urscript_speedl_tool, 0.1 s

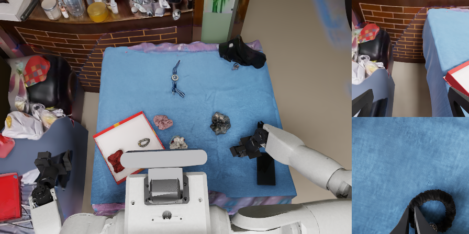R 287 1327 426, -29 95 -10, -34 0 94, 7. L -531 1183 392, -4 37 93, 100 0 4, 89. Camera 1343, -2 90 43, 100 2 0

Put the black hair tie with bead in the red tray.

speedl(in_tool([0.043, -0.020, -0.111, 0.04, 0.00, 0.01]), a=5) # right
rq_move(252) # right
speedl(in_tool([0.000, 0.000, 0.000, 0.00, 0.00, 0.00]), a=5) # left
rq_move(3) # left
